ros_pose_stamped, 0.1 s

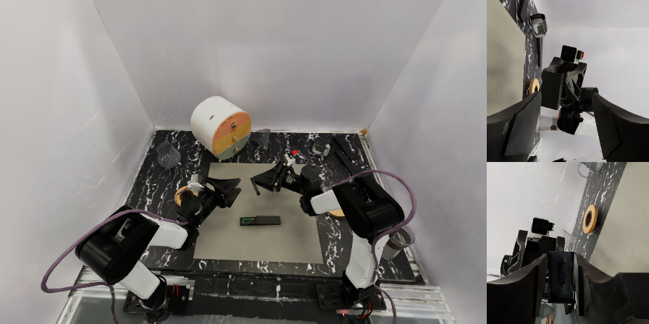R 367 -29 152, 48 88 -2, 23 -15 -96, 33. L 327 52 172, 82 -57 -2, 1 -1 100, 60. Camera -81 8 817, 62 2 -78, -1 -100 -3
right_pose: {position: {x: 0.3675, y: -0.0294, z: 0.1521}, orientation: {x: -0.709, y: 0.079, z: -0.264, w: 0.649}}
right_gripper: {position: 0.0327}
left_pose: {position: {x: 0.3271, y: 0.0519, z: 0.1724}, orientation: {x: 0.632, y: 0.331, z: 0.327, w: 0.620}}
left_gripper: {position: 0.0604}

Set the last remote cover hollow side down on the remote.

right_pose: {position: {x: 0.3678, y: -0.0246, z: 0.1736}, orientation: {x: -0.673, y: 0.167, z: -0.279, w: 0.664}}
right_gripper: {position: 0.0177}
left_pose: {position: {x: 0.3272, y: 0.0522, z: 0.1773}, orientation: {x: 0.627, y: 0.327, z: 0.331, w: 0.625}}
left_gripper: {position: 0.0602}
